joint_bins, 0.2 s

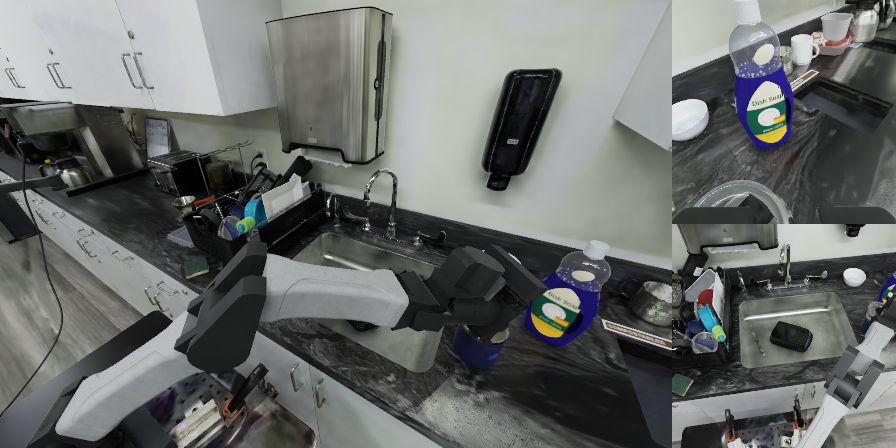R joints -46 149 128 -2 -2 4, 495 -497 294, 67 -63 -40, -71 -70 -8, 8. Camera 73 -404 721, 72 46 -52, 52 -85 -3

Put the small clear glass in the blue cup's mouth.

128 137 144 119 128 130 0
